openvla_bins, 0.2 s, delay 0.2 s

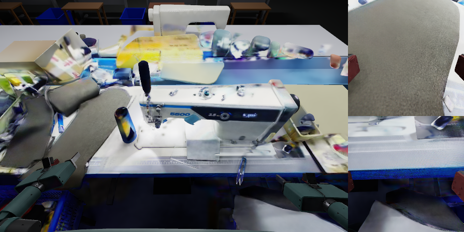R 420 224 588, 1 -12 99, 100 4 -1, 86. L -419 168 645, 0 -36 93, 95 -30 -11, 86. Base. Camera 656, 0 -64 -77

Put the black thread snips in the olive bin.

111 127 131 114 136 141 143 128 128 128 128 128 128 252 128 128 128
